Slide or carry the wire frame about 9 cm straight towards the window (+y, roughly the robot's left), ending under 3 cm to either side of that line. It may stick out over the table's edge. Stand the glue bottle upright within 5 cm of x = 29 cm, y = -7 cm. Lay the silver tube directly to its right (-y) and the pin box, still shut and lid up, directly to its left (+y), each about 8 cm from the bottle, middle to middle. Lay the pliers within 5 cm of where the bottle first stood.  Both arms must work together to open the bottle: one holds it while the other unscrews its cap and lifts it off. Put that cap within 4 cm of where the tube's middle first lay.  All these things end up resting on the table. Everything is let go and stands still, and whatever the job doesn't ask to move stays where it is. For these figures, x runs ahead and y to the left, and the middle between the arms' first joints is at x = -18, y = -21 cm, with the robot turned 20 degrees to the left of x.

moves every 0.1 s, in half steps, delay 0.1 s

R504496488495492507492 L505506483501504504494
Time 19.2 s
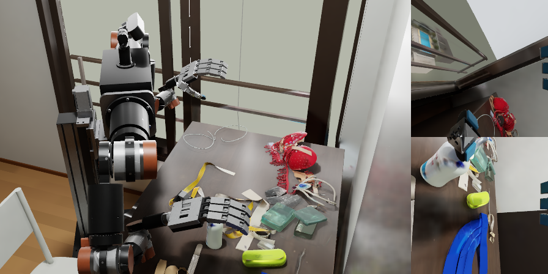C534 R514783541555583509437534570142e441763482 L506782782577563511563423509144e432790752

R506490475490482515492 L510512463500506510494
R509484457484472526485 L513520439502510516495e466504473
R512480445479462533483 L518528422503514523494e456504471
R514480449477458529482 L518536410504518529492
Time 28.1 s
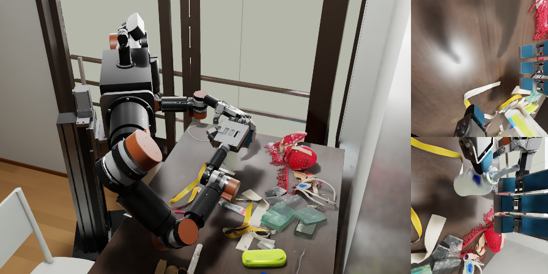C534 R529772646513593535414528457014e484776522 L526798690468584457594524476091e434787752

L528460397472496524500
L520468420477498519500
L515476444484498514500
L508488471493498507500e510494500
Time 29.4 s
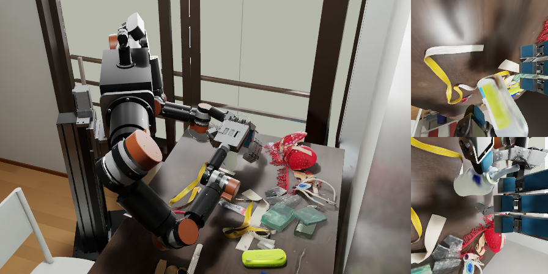C534 R529772646513593535414528457013e485776522 L529792660456566440590535473091e439781736

L486510459500502502493
L496504471500500500481
L503502482500500500483
L503500490498500502487e512500516
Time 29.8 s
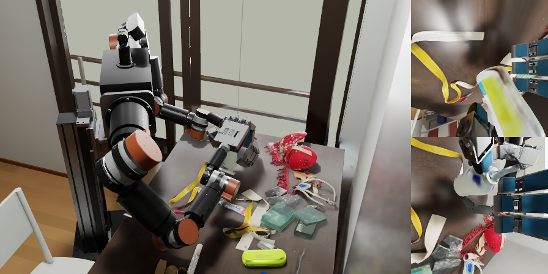C534 R529772646513593535414528457013e485776522 L527794653455566440589535472066e438780734

L503500496500500500486e512502526
L500502498502500498492
L500502500500500500492
hold
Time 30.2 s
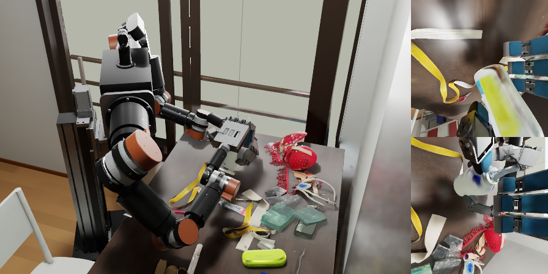C534 R529773646514593535414528457013e485776522 L528794652455566440589535472048e440780736

hold
hold
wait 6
R500498500500498500510
R500496500500498500509
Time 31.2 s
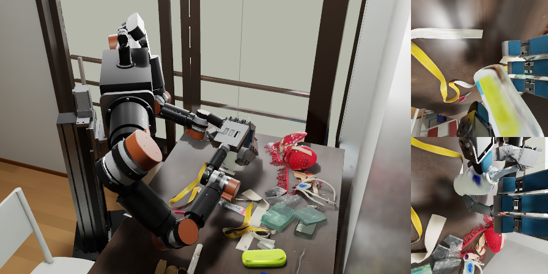C534 R529772646513593535414528457016e485776522 L528794652455566440589536472047e440780736

R501496496500500498517
R499494494500500500515 Le507502517
R505488481500500500515 Le509502522
R511482467500500500511
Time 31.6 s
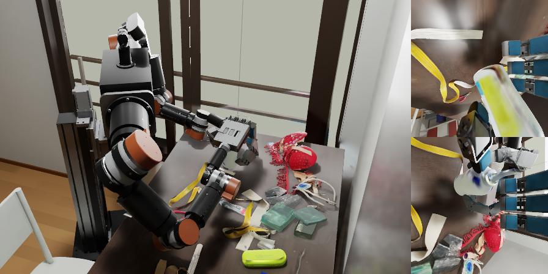C534 R529771645514593535414529457034e485774519 L528794652455566439589536472047e440781738

R521480444500502500515 L495496519
R529478426502502498511 L490492541498500500500
R525498439505516495515 L481492570496500499500
R518516458508532489512 L476488591494500501500
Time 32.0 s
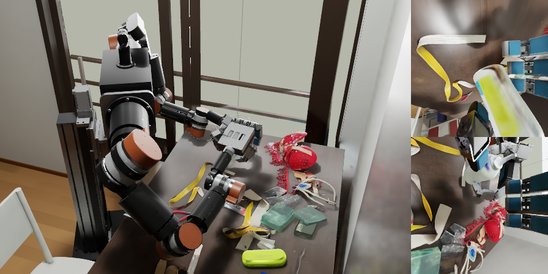C534 R534767632516592536413531461053e484771511 L526792658455565438589535472047e439783745

R495532491518544491505 L474488605494500501500e479518610
R483546516522554489500 L473486613494500501500e473512609
R456552511516552500510 L469486613494500501500
R435552500507550507510 L471484613494500501500
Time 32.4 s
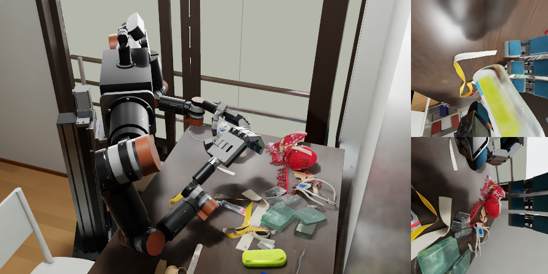C534 R533774630539585535410543498063e452787526 L520788682455561435589534470047e433787766

R413548485499546518505 L474486605494500501500
R395546474494544527500e334456568 L477486598494500501500
R396546466492544529500e360440556 L481488574493500503500
R396546466492542529500 L488490553
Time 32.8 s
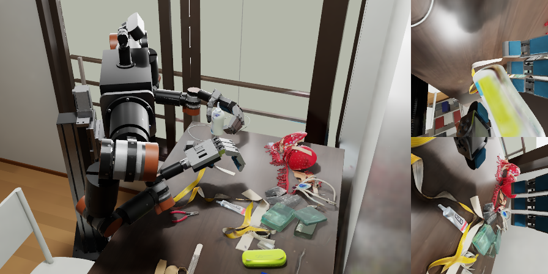C534 R514785624538591515411532532069e415783544 L515785704454558433589533468047e426787780

R413546448483540530500 L494492525
R427548432475538531500 L499496504
R437546420471538530500e482480511
R444544417467536529500 L500496500
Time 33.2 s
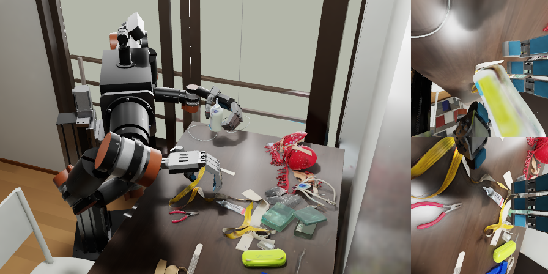C534 R496796609517598489420520556070e396769553 L513785709454558433589533468047e424786784

R450542418469534528500 L500496500
R453542420469534528500 L502496498
R467532440477526521500e542530506
R480520461484516512500
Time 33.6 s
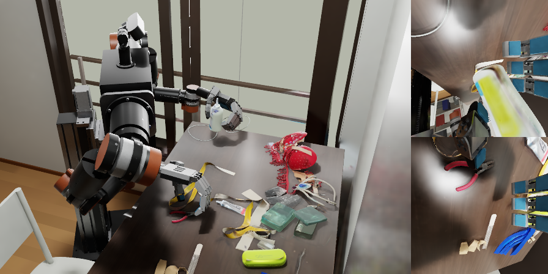C534 R485806590488592463433520571071e400771556 L513784709454557432589533468047e424786785

R491510480491508505500
Re510508498
hold
R502498502
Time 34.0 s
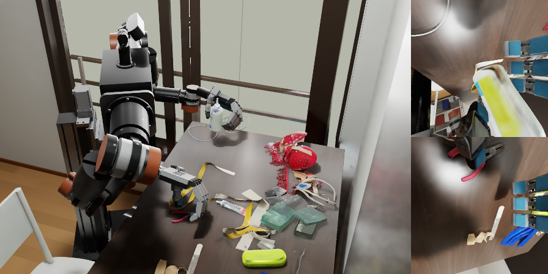C534 R483808585481589459436521574071e403774556 L513784709454557432589533468047e424786785

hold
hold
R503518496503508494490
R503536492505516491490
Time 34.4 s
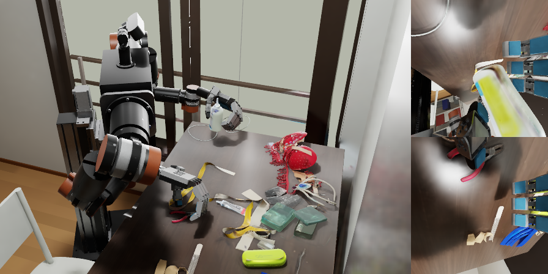C534 R483809585482590460438521575067e404774556 L513784709454557432589533468047e424786785

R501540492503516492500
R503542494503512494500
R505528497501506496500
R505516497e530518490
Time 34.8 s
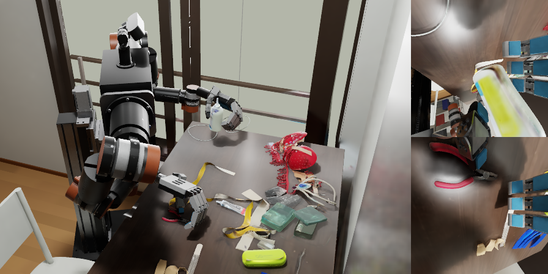C534 R483817584483592464447522582060e410778557 L513784709454557432589533468047e424786785

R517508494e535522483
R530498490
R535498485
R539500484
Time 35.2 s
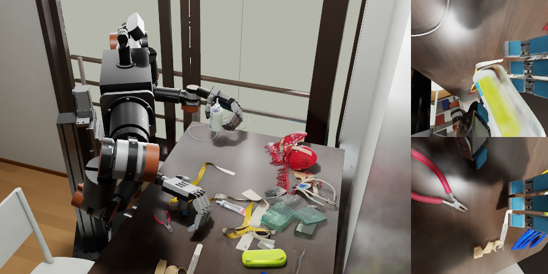C534 R487819582483592464447522582060e416781555 L513784709454557432589533468047e424786785

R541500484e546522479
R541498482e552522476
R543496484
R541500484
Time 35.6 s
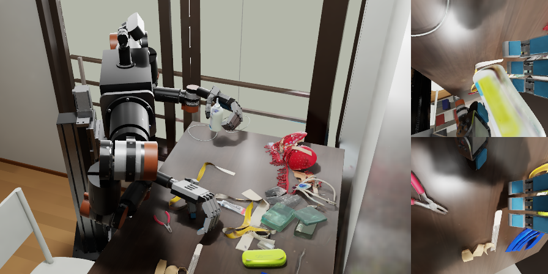C534 R496819578483592464447522582060e424785551 L513784709454557432589533468047e424786785

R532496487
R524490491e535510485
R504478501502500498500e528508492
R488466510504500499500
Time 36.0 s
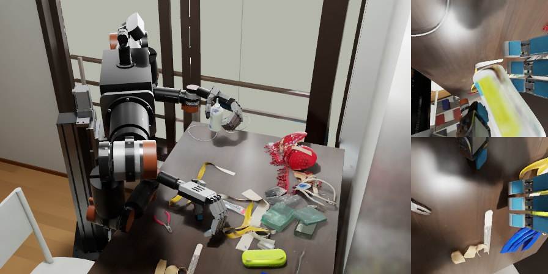C534 R502817576483592464447522582060e429786550 L513784709454557432589533468047e424786785

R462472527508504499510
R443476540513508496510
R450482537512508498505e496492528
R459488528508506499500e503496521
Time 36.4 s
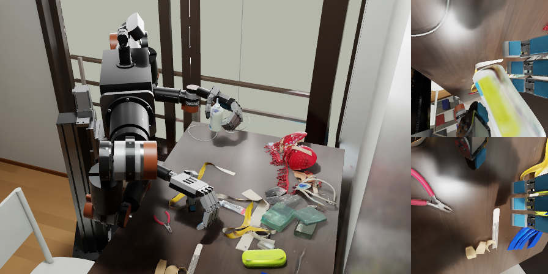C534 R493811582483594472452517586068e426785554 L513784709454557432589533468047e424786785

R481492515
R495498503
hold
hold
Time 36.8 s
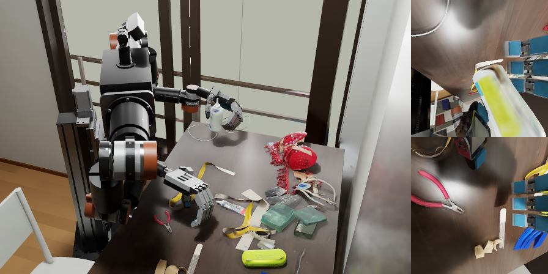C534 R489810585483595474453515587069e426784555 L513784709454557432589533468047e424786785

R488502510500486500500
R477502519500472500500
R460504526500454500500
R446504534500442500500
R435506531500438500500e492502406
